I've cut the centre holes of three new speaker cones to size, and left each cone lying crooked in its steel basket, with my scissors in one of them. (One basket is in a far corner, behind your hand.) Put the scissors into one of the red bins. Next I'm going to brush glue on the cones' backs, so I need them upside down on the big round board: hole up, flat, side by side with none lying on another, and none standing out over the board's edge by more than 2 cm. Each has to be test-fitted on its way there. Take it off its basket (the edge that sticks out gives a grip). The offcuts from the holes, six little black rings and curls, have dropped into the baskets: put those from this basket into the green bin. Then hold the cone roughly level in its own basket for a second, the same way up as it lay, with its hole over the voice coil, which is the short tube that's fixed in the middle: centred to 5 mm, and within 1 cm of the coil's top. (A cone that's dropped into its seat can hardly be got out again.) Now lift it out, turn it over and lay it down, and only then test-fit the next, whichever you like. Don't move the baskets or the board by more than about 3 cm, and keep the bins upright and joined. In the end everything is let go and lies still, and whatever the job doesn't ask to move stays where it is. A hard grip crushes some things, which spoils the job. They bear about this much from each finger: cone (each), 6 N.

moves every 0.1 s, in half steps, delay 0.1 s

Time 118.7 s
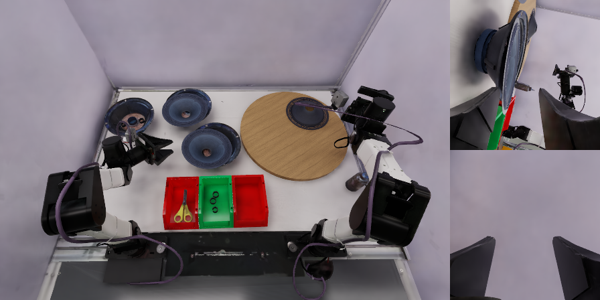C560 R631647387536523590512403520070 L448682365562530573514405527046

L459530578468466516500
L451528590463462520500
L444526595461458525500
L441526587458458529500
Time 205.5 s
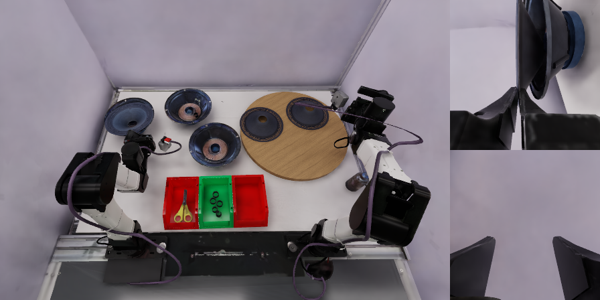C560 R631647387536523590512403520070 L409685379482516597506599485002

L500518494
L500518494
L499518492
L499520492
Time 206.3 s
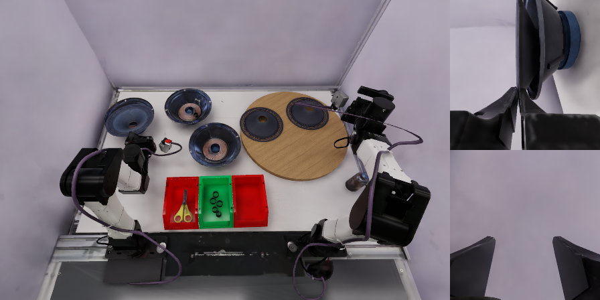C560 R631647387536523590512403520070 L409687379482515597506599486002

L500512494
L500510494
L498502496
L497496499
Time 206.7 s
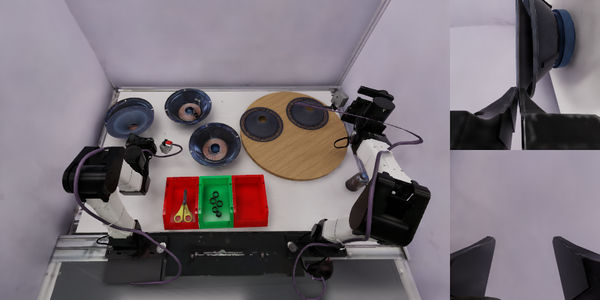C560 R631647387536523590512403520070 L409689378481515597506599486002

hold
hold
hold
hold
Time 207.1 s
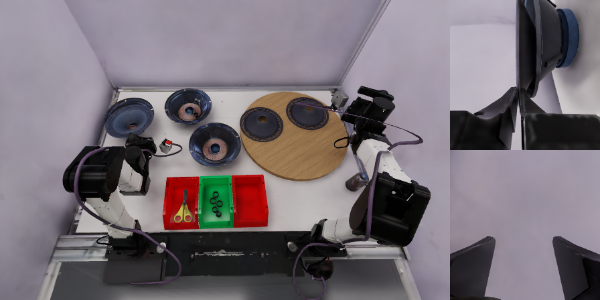C560 R631647387536523590512403520070 L409688378480514597506599487002

hold
hold
hold
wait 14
L500500500500500500540
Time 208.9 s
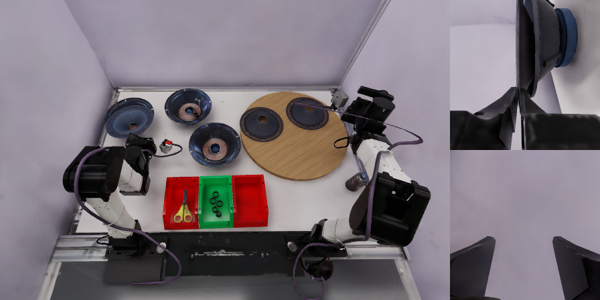C560 R631647387536523590512403520070 L409689378480515597506599486002

L500500500500500500540
L500500500500500500540
L500500500500500500519
L500500500500500500515
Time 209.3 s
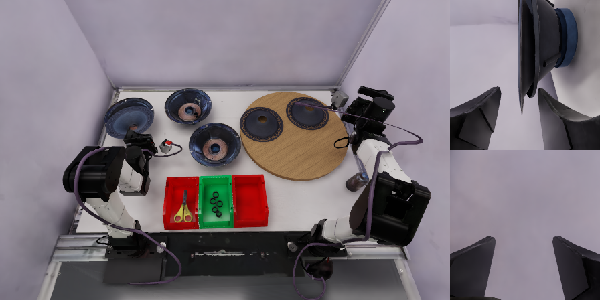C560 R631647387536523590512403520070 L409689378480515597506599486052

L500500500500500500506
hold
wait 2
L506496482
L509492466
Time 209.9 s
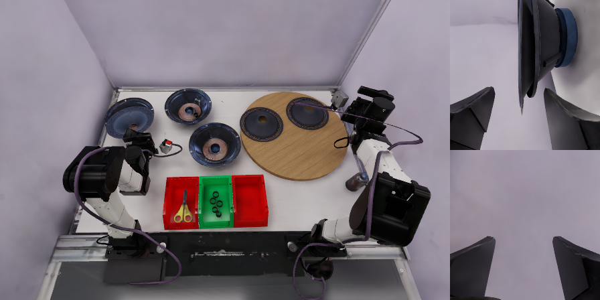C560 R631647387536523590512403520070 L409689378480515597506599486058

L513476443
L518446434506500500500
L517434458509498485500
L514444481506494474500
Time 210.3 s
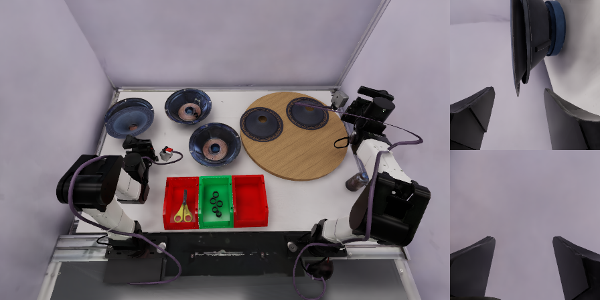C560 R631647387536523590512403520070 L411685368482515597505599485058

L512476508496490458487
L513502521487488449487
L515502531489486442490
L515500531490484439500
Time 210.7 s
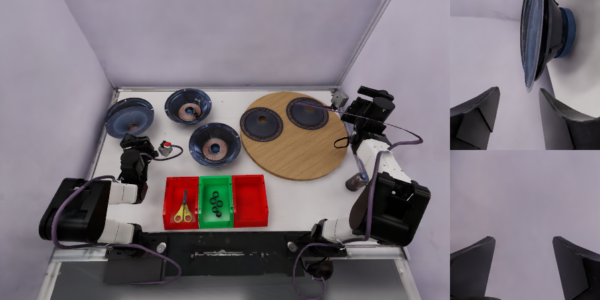C560 R631647387536523590512403520070 L413682370481520596524596484046

L517496525492482438500
L519490525493480438500
L523480525494480440500
L524474527496478439500
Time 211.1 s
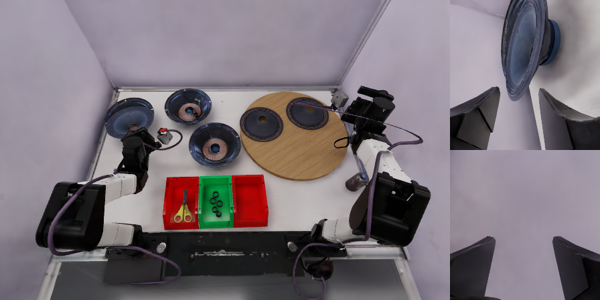C560 R631647387536523590512403520070 L415682374481531593549585482046

L528466530496476439500
L529464533496474439500
L534460540494472440500
L536464544492472440500
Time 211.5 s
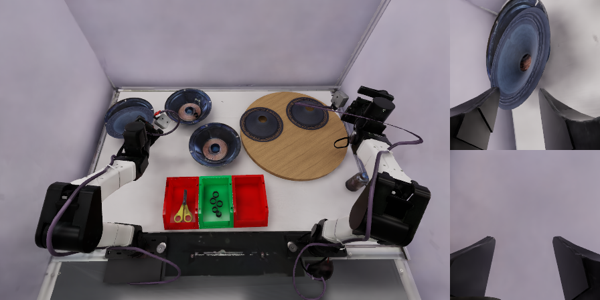C560 R631647387536523590512403520070 L419677379480538591571569487046

L541472552489470442500
L542478554487470443500
L547480561488468446500
L549480564489468448500
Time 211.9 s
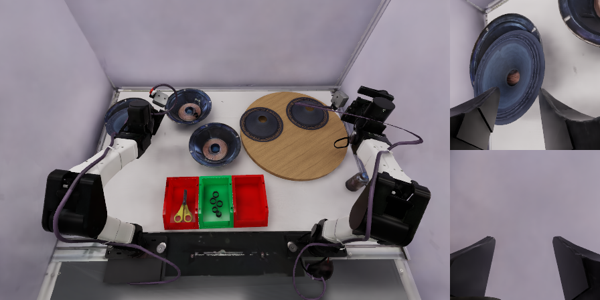C560 R631647387536523590512403520070 L426672391481548586589545495046

L540486548490472461500
L542490549490472461500
L544492549490472461500
L542488548492474466500
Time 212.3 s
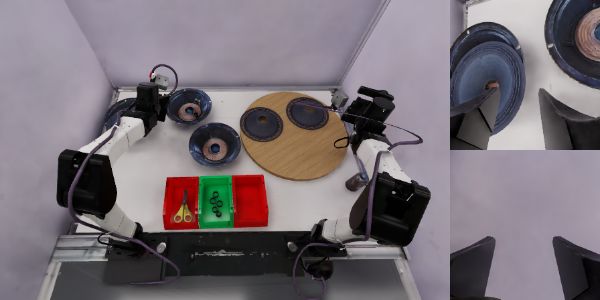C560 R631647387536523590512403520070 L431672399480555581595531502046

L549494549492472464500
L556500546491468463500
L548498536494472470500
L554506531491470469500
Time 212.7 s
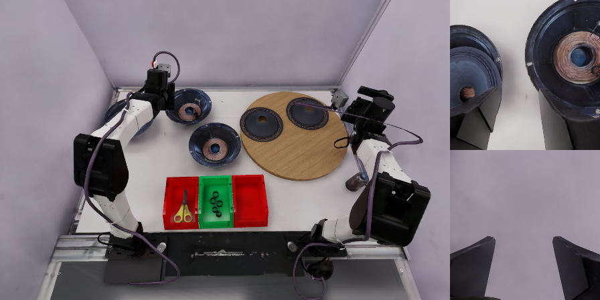C560 R631647387536523590512403520070 L440673409481562576598514513046

L558512524489468468500
L564510529491464467500
L569518525491462467500
L565526510488462470500
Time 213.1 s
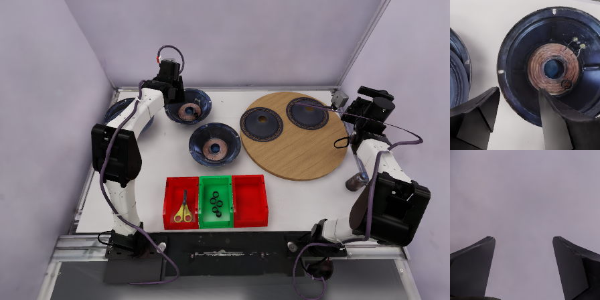C560 R631647387536523590512403520070 L449676414481568571597502524046

L558526504487462473500
L549522499488462477500
L543518493490466480500
L528510488493472488500
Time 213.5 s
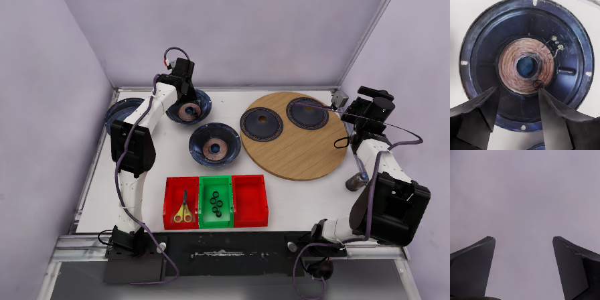C560 R631647387536523590512403520070 L459682416480575563592491539046

L523506488496476491500
L518502490497478493500
L518498497500480494500
L516498498500482496500
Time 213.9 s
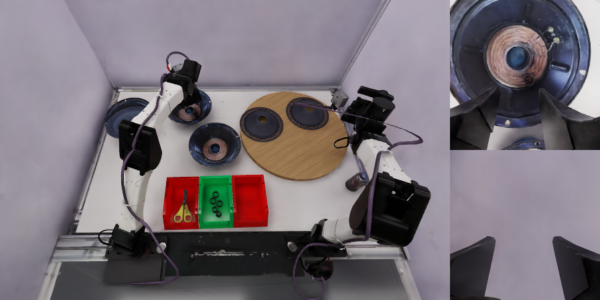C560 R631647387536523590512403520070 L462684416479578560588489546046

L515500494498484496500
L512498493499486498500
L509492496500488500500
L509492496502488499500
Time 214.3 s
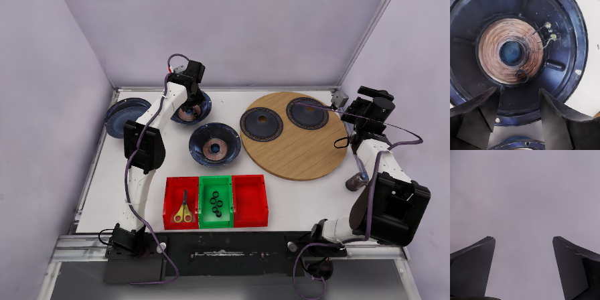C560 R631647387536523590512403520070 L465687415479579557586487550046

L509494496502488499500
L507494495500490500500
L504492498501492502500
L500490500501494502500
